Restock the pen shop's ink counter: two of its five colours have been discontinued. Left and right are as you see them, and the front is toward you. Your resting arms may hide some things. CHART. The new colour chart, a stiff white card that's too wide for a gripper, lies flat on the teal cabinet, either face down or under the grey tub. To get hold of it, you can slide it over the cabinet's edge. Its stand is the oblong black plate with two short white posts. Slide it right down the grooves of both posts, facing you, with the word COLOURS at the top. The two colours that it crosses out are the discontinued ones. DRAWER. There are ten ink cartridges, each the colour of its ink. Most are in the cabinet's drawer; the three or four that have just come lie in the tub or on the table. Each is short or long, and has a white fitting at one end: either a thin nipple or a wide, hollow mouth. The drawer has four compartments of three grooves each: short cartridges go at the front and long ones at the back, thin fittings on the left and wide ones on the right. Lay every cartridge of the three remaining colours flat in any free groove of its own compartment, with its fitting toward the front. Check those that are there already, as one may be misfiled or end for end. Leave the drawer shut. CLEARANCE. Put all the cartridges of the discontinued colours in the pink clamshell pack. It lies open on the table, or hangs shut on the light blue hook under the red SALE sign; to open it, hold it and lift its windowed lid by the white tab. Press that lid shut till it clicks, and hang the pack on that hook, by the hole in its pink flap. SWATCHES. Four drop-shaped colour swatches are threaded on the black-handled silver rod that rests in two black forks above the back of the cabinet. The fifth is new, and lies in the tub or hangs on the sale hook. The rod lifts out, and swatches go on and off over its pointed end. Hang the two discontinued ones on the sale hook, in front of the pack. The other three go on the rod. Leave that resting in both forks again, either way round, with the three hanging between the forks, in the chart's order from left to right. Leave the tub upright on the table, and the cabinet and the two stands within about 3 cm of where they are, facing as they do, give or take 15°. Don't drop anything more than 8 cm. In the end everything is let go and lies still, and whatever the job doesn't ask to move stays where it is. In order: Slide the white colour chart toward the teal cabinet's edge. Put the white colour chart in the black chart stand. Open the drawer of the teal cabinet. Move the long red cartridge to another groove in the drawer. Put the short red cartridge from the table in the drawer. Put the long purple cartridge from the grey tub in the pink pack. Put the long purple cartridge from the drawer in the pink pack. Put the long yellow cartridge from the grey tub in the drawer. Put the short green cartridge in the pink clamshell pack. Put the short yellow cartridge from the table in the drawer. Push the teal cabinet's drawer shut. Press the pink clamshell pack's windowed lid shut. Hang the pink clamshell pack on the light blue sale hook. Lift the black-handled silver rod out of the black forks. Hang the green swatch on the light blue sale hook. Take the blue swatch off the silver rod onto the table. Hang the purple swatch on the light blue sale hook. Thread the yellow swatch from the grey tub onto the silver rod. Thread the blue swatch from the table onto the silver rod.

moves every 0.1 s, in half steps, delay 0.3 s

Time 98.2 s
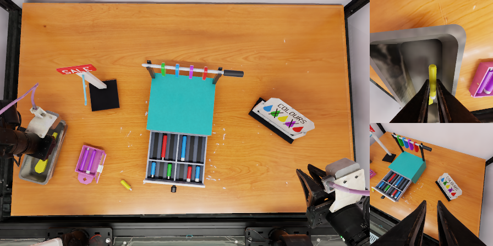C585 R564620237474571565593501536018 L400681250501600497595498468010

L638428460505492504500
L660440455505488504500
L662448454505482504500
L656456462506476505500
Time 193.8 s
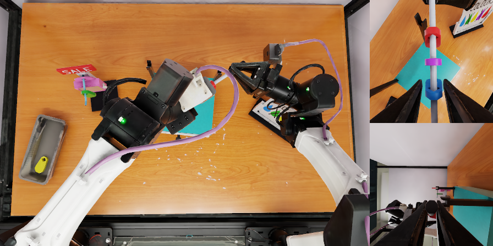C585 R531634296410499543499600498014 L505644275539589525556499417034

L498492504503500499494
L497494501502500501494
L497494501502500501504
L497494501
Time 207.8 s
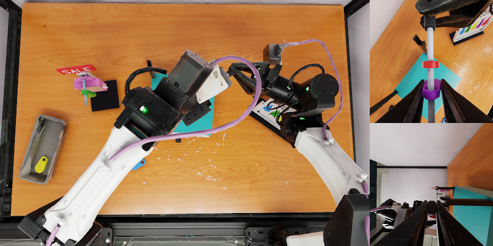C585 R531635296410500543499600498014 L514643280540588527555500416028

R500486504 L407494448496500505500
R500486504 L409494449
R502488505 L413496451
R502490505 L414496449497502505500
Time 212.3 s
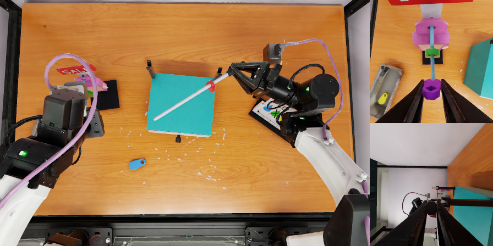C585 R531634296409499542499600499014 L441653271493590544599501514028

L504490506
L502490510
L500490513
L500490513
L501492512
L503496508
L503498508
L504498506
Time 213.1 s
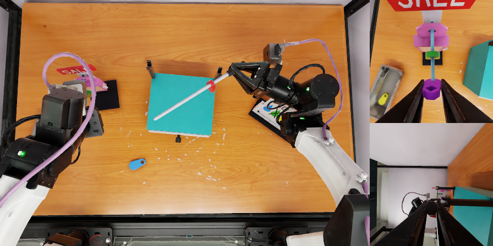C585 R531634296409499542499600499014 L441652271493589544599500515028

L503498508
L502502505
L502508501
L499510497
L499506497
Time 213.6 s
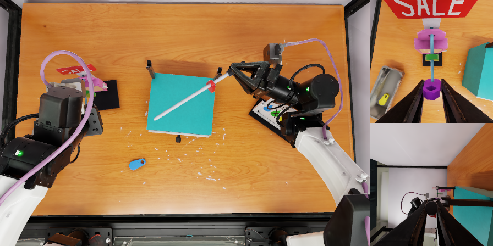C585 R531634296409499542499600499014 L441651272493589545599500515028

hold
hold
hold
hold
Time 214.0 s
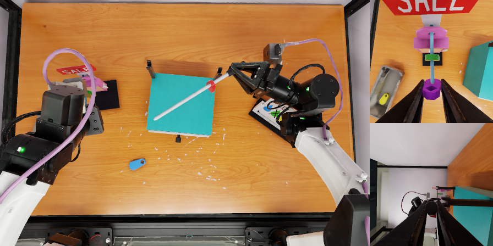C585 R531634296409499542499600499014 L441652272493590543599501515028

L502500505
L501502507
L502504510
L501506512
L503504512
L504504515
L503502517
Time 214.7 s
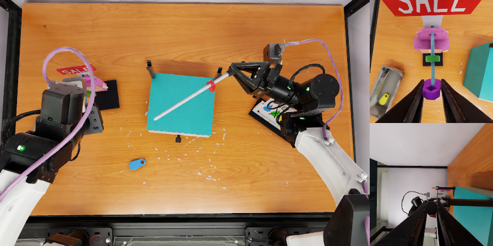C585 R531634296409499542499600499014 L441652273492590543599501515028

L502504519
L501504521
L502504523505502498500
L502502525510502498500
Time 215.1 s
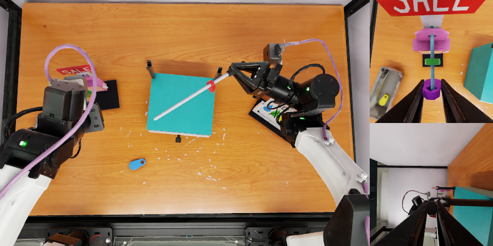C585 R531634296409499542499600499014 L441653274492590542599502515028

L500502529513502500500
L501502522512502499500
L500502520509500500500
L500504515509500500500
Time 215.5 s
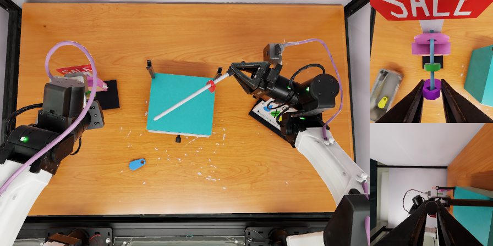C585 R531634296409499542499600499014 L441654276493590542599501515028

L500504515509500500500
L499504511506500501500
L499504511506500501500
L499504511506500501500
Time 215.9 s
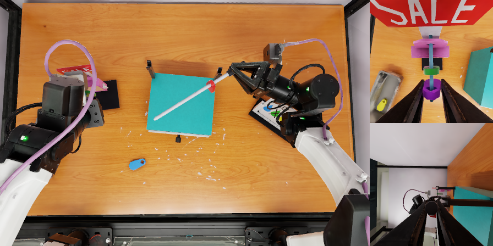C585 R531634296409499542499600499014 L441654277493590544599500514028

L501502507
hold
hold
L500502496
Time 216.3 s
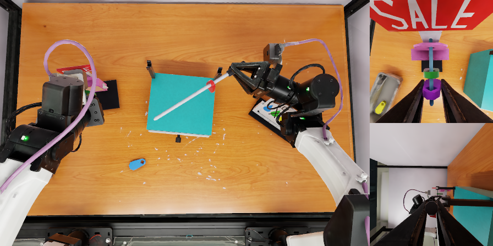C585 R531634296409499542499600499014 L441654278494588546599500515028

L500502496
L501502494
L501502494
L501502494
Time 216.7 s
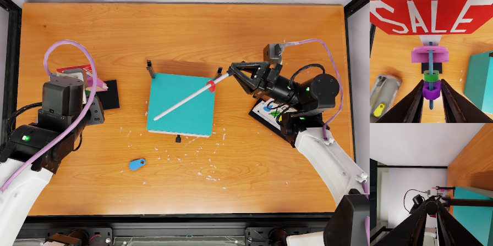C585 R531634296409499542499600499014 L441654279493588547599500515028

L498502495
L498502495
L498502495
L498502495
L498502495
L498502495
L499500497
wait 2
L500500504502500501500
L499500511506502501500
L500502515511502501500
L500502520513502501500
L501498521513500500500
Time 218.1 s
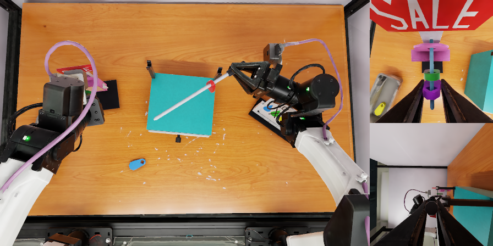C585 R531634296409499542499600499014 L440655278493588547599500515028

L500496513509500500500
L499496511507500499500
L501496507
L501496507504500500518
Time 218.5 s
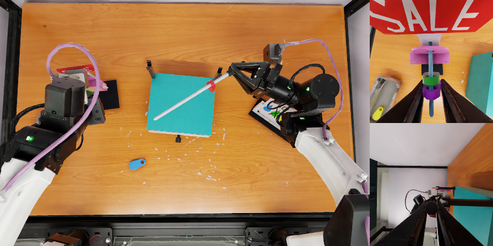C585 R531634296409499542499600499014 L441655280492587549599501514028

L501496507504500500518
L502496505504500500515
L501494507
L501492507
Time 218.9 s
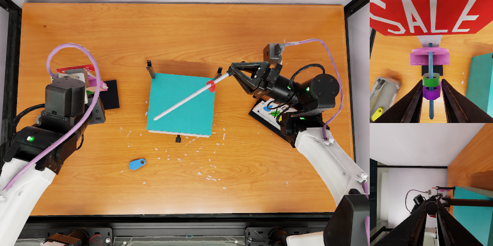C585 R531634296409499542499600499014 L440656280492586550599501514038

L500492504
L501494503
L501494503
L504478491
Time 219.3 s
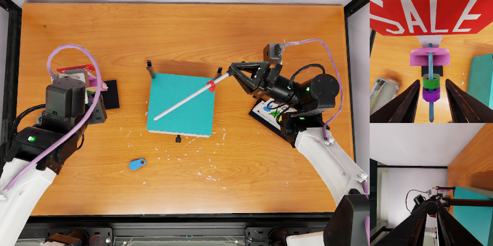C585 R531634296409499542499600499014 L440656281492586551599501514045

L507462479
L509436462
L510416450
L498424446495502502494
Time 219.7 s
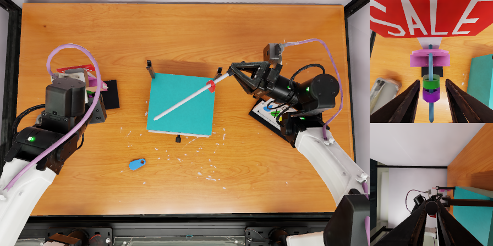C585 R531634296409499542499600499014 L440655281492585552599501514045

L484442449492500503494
L457488440480504510493
L440524430470510517500
L416550419461516522500
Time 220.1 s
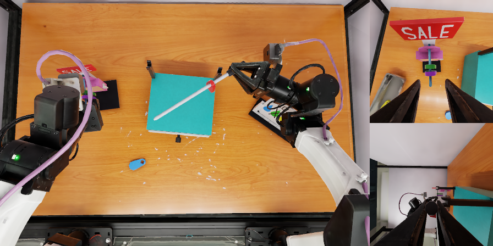C585 R531634296409499542499600499014 L441645275493584554599501512042

L404570407454522523500
L398580393447530519500
L396582388445538514500
L397582384445542505500
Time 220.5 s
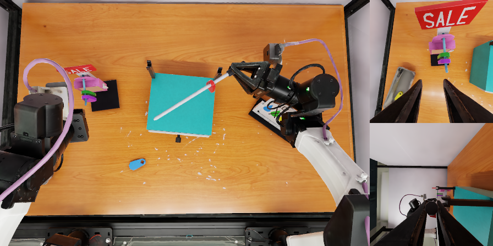C585 R531634296409499542499600499014 L432646268488588547599509509038

L401582381444546498500
L410578385448548489500
L415578388453550483500
L427574396458550476500
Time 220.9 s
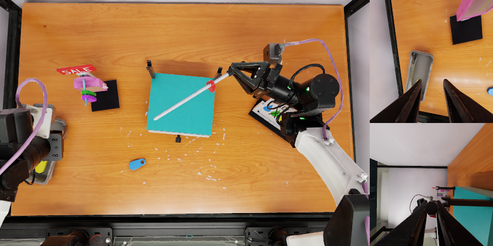C585 R531634296409499542499600499014 L412657253482595527598519496038

L438572405464548472500
L463560428471542471500
L482552443476536471500
L507536466485528475500
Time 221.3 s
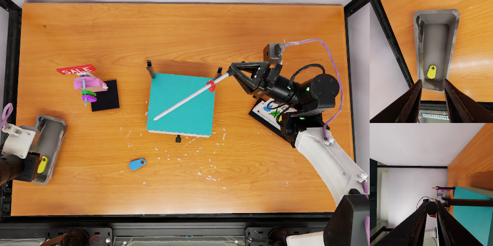C585 R531634296409499542499600499014 L394667238487599510597515479038

L519524478490520480500
L526518486491512481500
L526516486492506483500
L526516486492502483500
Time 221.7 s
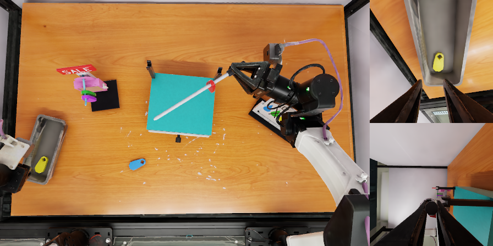C585 R531634296409499542499600499014 L387672231493600503593508464038

L526516486492500483500
L524516487492500483500
L517512486492500488500
L512506488494498493500
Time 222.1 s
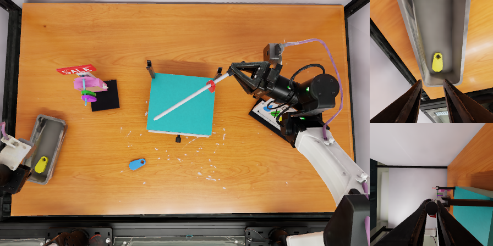C585 R531634296409499542499600499014 L387672231495600503592506461038

L506500492
L502500496
hold
hold
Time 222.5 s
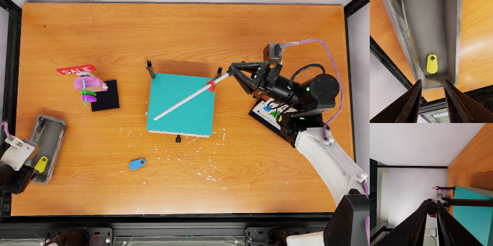C585 R531634296409499542499600499014 L390674230500600500592500460038

hold
L497516503500500500500
L494532504500502500500
L493548506500504500500
L489554510504506502500
L485548517506506505500
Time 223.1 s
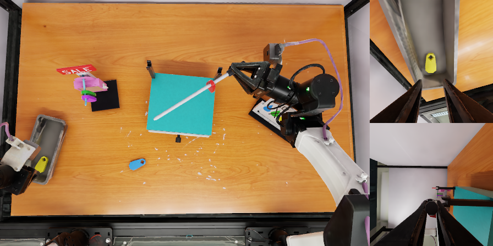C585 R531634296409499542499600499014 L391675229501600499592498460038

L484540521508506506500
L485534522508504506500
L486532520508504506500
L488524516508504506500
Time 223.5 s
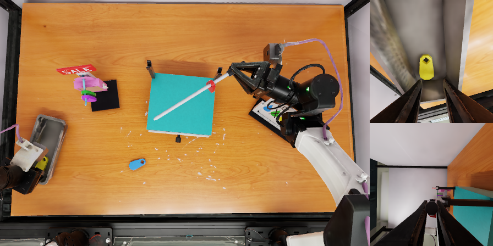C585 R531634296409499542499600499014 L391683227503600496592495460038

L488522516506504505500
L488522516506504505500
L488522516506504505500
L488522516506504505494
L488522516506504505494
L491522515507504503488
L494522513505504503488
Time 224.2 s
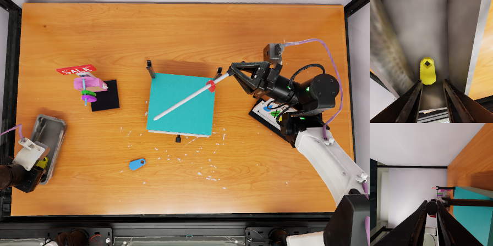C585 R531634296409499542499600499014 L391685228503600496592496460036

L495522511505504503491
L500522509504506500500
L503522508503506499500
L503520508503506499500
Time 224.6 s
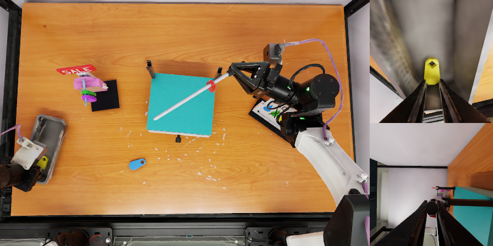C585 R531634296409499542499600499014 L389685229501600498592498460022

L503520508503506499500
L503520508503506499500
L503520508503506499500
L503506508503506499500
L503490508
L503476508
L500464509503506499500
L500444509504506500500
L498424514505504503500
L501408521511504505500
L507400523515504505500
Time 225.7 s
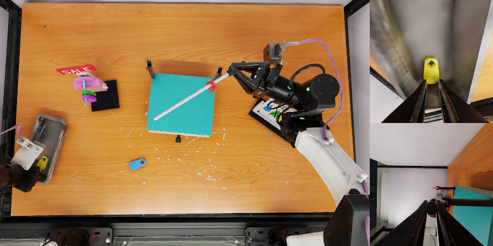C585 R531634296409499542499600499014 L390684228502600497592497460020

L538416527527502504500
L566430533540502503500
L599440544557502500500
L619450548569500494500
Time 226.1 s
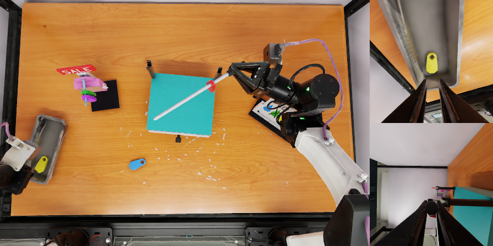C585 R531634296409499542499600499014 L390674229501600500591499460020

L630450562579500486500
L636444578588500477500
L642436588593504466500
L646430594593510457500
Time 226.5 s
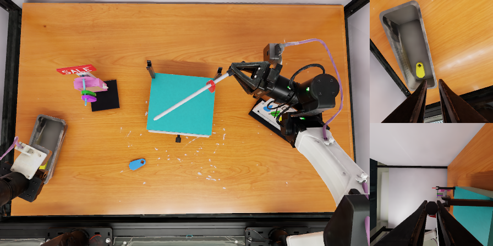C585 R531634296409499542499600499014 L405667231502598522590508456020

L645422596590516449500
L643414595586520443500
L643406595581526439500
L645394592580532436500
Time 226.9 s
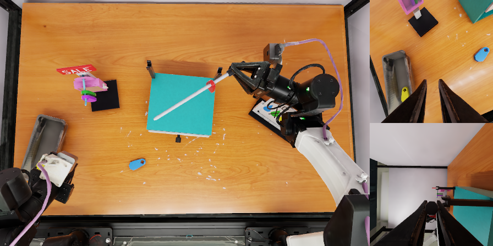C585 R531634296409499542499600499014 L428663237517583554588512453020

L652382590580540431500
L657376584578548428500
L651370574574552431500
L650362567574556431500
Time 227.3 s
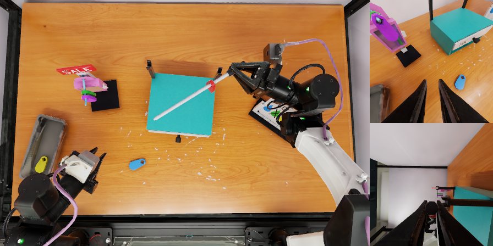C585 R531634296409499542499600499014 L449661246544559568583503444020

L638364553570554435500
L627366544565552440500
L606368538559540453500
L583364539555526462500
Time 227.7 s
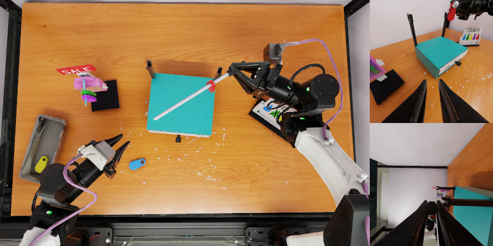C585 R531634296409499542499600499014 L466658254567535565571493430020

L549372527550514473500
L527396517540506481500
L515428511528504487500
L511440510523502489500
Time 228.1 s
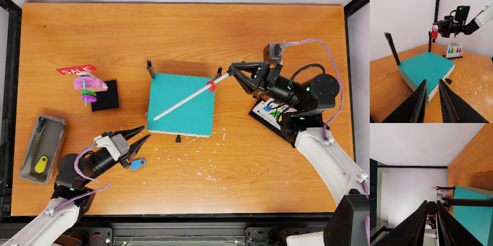C585 R531634296409499542499600499014 L480652259582515555557491418020

L511442510522502490500
L511444510522502490500
L511450510519502491500
L508460506517502492500
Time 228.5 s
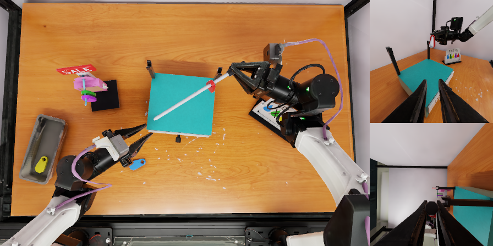C585 R531634296409499542499600499014 L481648259583509555555494417020

L503476503509500495500
L500492500
hold
hold
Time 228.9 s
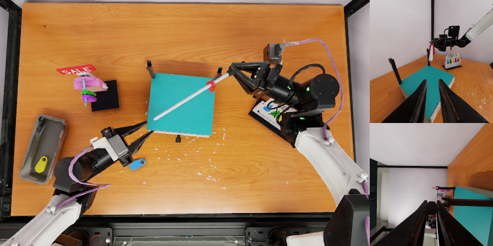C585 R531634296409499542499600499014 L483642260584501554554499416020

hold
hold
hold
L499504502
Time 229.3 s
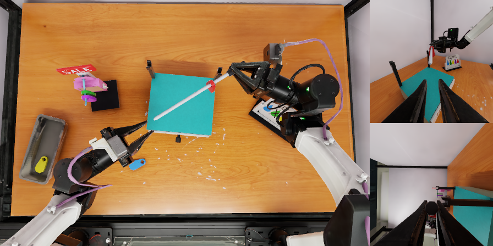C585 R531634296409499542499600499014 L483641260584500554554500416020

hold
L499504502
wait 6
L480510495497492507517
L460516490491484514517
L423526480484468526511
L393536468479456536500
L362560460468444549500
L346590457454438560500
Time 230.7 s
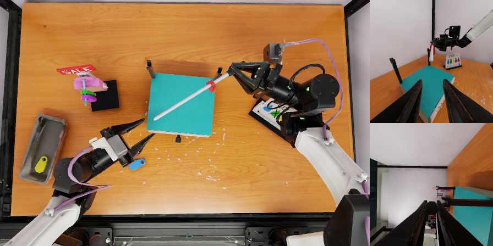C585 R531634296409499542499600499014 L481642260583504556556498417036

L336620450438438566500
L330640443425442571500
L328640438417450570500
L331618432416458567500
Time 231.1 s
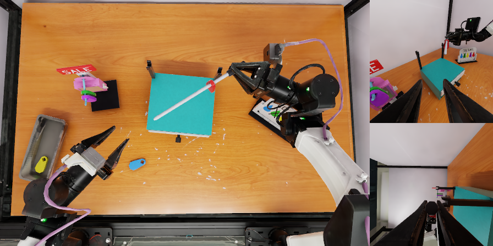C585 R531634296409499542499600499014 L463639256563519575576505435037

L330602423412468561500
L335594414410476555500
L346590413408486546500
L362580412411494536500
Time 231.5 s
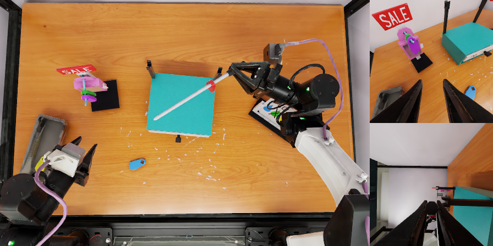C585 R531634296409499542499600499014 L437654251529559575590511457037

L381566418420502525500
L393552426426508516500
L404544431434512509500
L410538436437512504500
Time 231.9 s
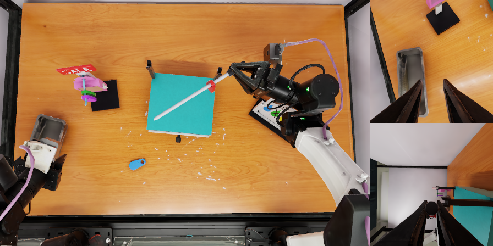C585 R531634296409499542499600499014 L412665242504589546593513466037

L427530444447514500500
L442524449453512496500
L469514457469512496500
L489506466480510495500
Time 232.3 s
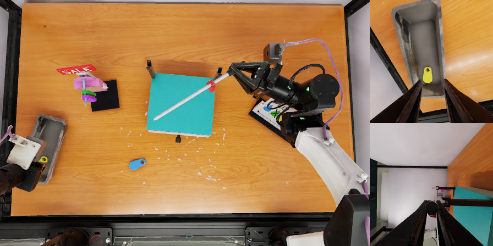C585 R531634296409499542499600499014 L396672235499599516593507464037

L505502471486508496500
L506500477489506495500
L505500480491504496500
L505500480494504495500
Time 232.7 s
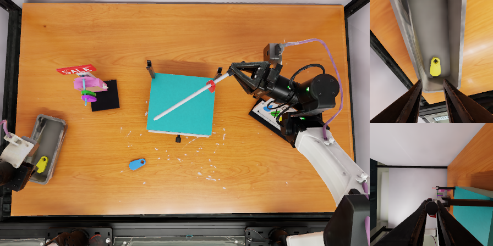C585 R531634296409499542499600499014 L389674232499600504592503461037

L505500485494504495500
L503500488
L503500495
hold
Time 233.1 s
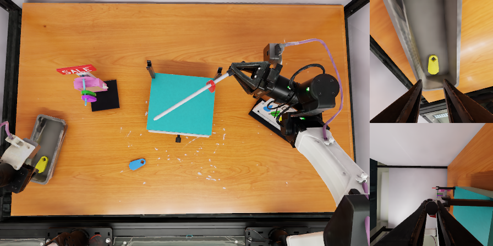C585 R531634296409499542499600499014 L390674231499600501591501459037

hold
hold
hold
hold
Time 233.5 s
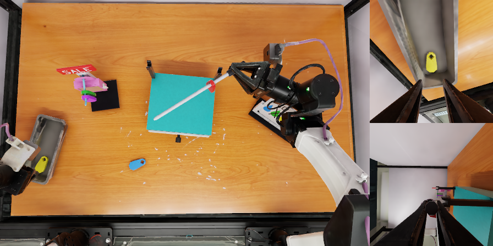C585 R531634296409499542499600499015 L390674229501600499591499458037

hold
L504518506503498503500
L505534509504498506500
L506534507504498506500
L508544502502498505500
L506544501502498505500
L504542502501496507500
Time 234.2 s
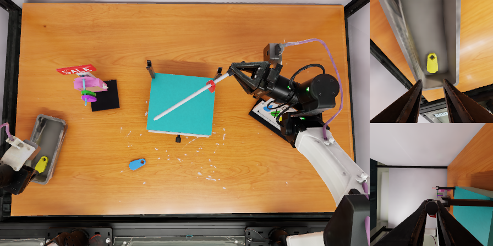C585 R531634296409499542499600499015 L390675230500600500591500458037

L503540499502496505500
L502534501502496505500
L503534499
L503528497
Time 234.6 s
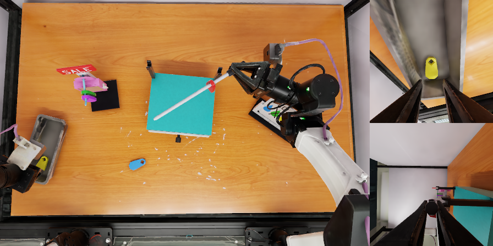C585 R531634296409499542499600499015 L390680230499600501591501458037

L503528497
L504528495
L504532495
L506528492
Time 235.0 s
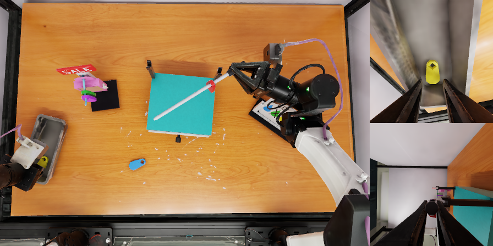C585 R531634296409499542499600499015 L390683231498600502591502458037

L505522494
L505516494
L505514494
L506514492
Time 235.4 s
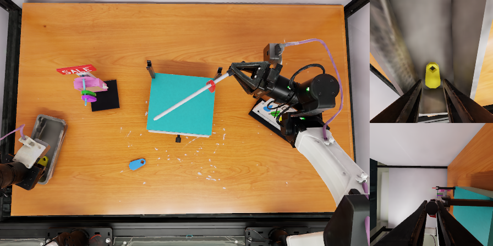C585 R531634296409499542499600499015 L390685231498600502591502458037

L506514492
L506512492
L502506496
hold
